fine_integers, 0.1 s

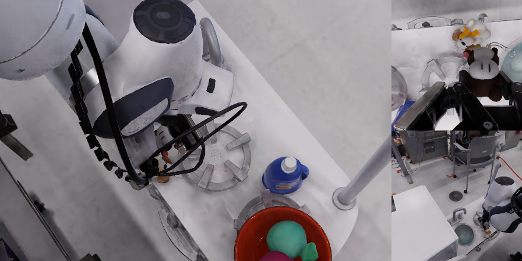R 576 39 115, -2 -1 -100, 5 100 -1, 45. Camera 418 -250 983, 20 29 -94, 82 -58 0
57601,3865,11471,-743,-31231,197,4528

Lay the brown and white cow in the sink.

59357,12085,7550,-4482,-31769,-1379,592
